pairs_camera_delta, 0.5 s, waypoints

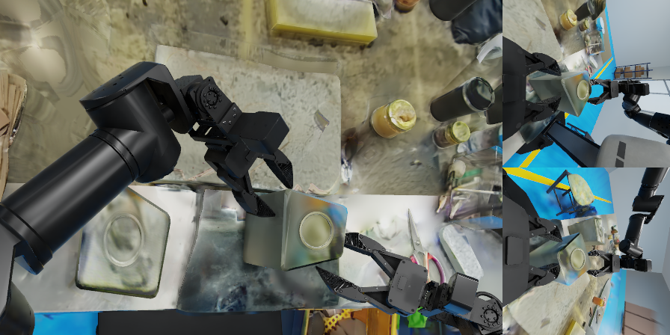R 133 154 715, -89 -35 29, 43 -84 33, 53. L 50 55 705, 54 61 58, -53 78 -33, 53. Camera 894, 29 -19 -94

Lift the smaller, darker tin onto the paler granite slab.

R: position x=-17 y=-3 z=+22 rotation rx=+2.2 ry=-1.7 rz=+4.0 grip=+25 | L: position x=-2 y=+10 z=+27 rotation rx=-3.7 ry=+4.6 rz=+4.2 grip=+25
